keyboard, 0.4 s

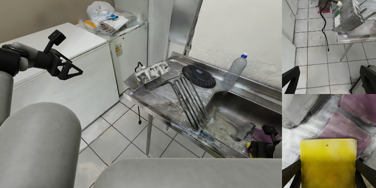R 557 670 259, 9 93 36, 98 -1 -21, 70. L -266 330 460, 55 64 54, 70 -1 -71, 89. Base. Camera 573, 0 73 69, 100 0 0

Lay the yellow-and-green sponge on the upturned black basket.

R> a3 r3 s1 j1 x41
